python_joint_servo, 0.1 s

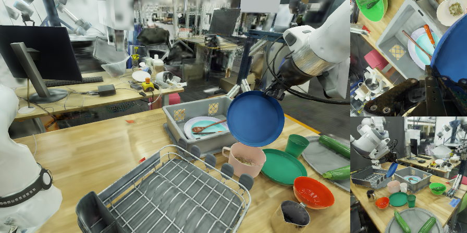R joints -19 0 31 -138 -69 167 26, 573 146 312, 60 -9 -80, -59 63 -51, 3. Camera 161 584 546, 81 -25 -54, -28 -96 2
arm.servo_j([-0.330, 0.008, 0.538, -2.411, -1.197, 2.916, 0.446])
arm.gripper.move(0.003)

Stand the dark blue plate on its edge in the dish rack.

arm.servo_j([-0.289, 0.012, 0.572, -2.357, -1.417, 2.884, 0.607])
arm.gripper.move(0.000)
